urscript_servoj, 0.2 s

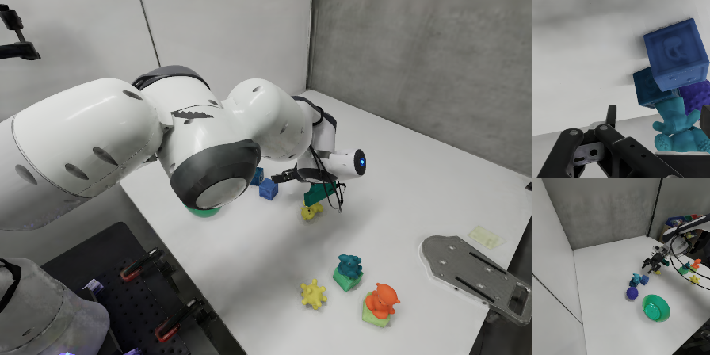R joints -22 70 21 -72 36 121 -115, 694 86 92, -2 79 -62, -98 11 17, 78. Camera 169 -393 737, 50 54 -68, 72 -70 -2
servoj([-0.3833, 1.2224, 0.3581, -1.2573, 0.6281, 2.1049, -2.0053])
rq_move(27)

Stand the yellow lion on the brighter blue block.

servoj([-0.3163, 0.9581, 0.2537, -1.6194, 0.6912, 2.4150, -1.7320])
rq_move(29)
